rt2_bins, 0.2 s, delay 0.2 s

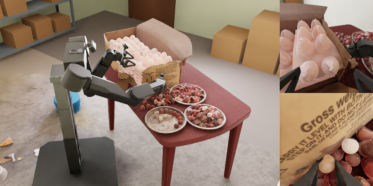R 528 183 47, 4 68 -73, 91 -32 -25, 29. L 360 240 264, 93 1 -37, 0 -100 -1, 99. Camera 172 -1542 1217, 11 82 -56, 99 -13 0

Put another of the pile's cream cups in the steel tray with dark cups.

0 128 128 138 128 127 128 194 128 128 128 128 128 128 2
